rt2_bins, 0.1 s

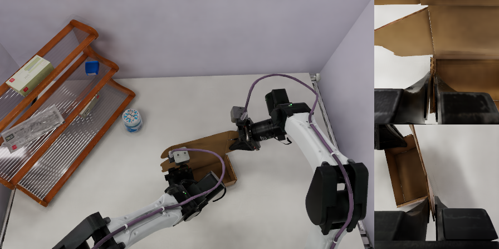R 401 -155 104, -1 85 -52, 99 -5 -11, 10. L 312 20 44, 74 20 -65, 26 -97 -1, 8. Camera 58 13 918, 46 -3 -89, -4 -100 1

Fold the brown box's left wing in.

0 128 128 128 128 128 128 246 128 128 128 128 128 128 255
